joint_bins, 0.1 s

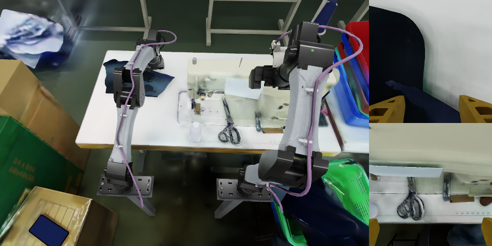R joints -12 76 97 -83 -6 -10, 274 -270 307, 47 1 -88, 0 -100 0, 93. L joints -7 150 137 -52 -9 -18, 598 181 38, 43 11 -90, 22 -97 -1, 45. Camera -195 -9 838, 50 2 -86, 4 -100 0

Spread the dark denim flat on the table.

128 128 128 128 128 128 255 128 127 124 132 128 128 123
